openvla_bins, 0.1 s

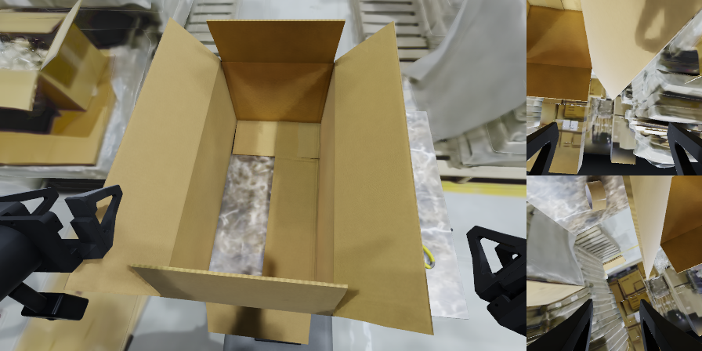R 249 74 279, 7 -43 90, -89 -43 -14, 38. L -226 25 320, 10 -49 87, -99 4 14, 89. Camera 729, -7 -40 -91

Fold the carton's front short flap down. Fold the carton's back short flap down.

121 129 127 124 124 123 0 133 118 130 127 133 122 252
